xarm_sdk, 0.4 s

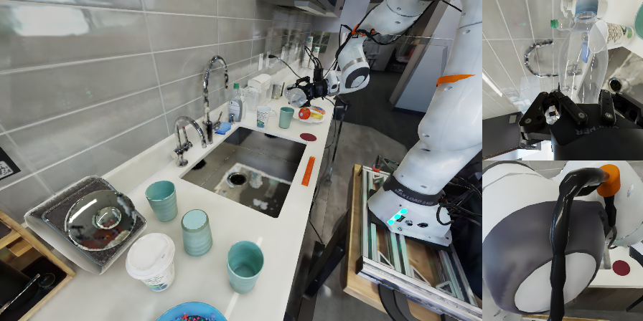R 492 -309 396, 84 46 -27, -26 -8 -96, 66. Camera 276 611 681, 35 -72 -60, -88 -48 5
arm.set_servo_cartesian([491.8, -309.1, 396.4, -105.4, 3.1, -62.1])
arm.set_gripper_position(631)

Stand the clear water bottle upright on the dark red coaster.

arm.set_servo_cartesian([476.7, -324.4, 374.9, -105.5, 19.7, -61.4])
arm.set_gripper_position(278)
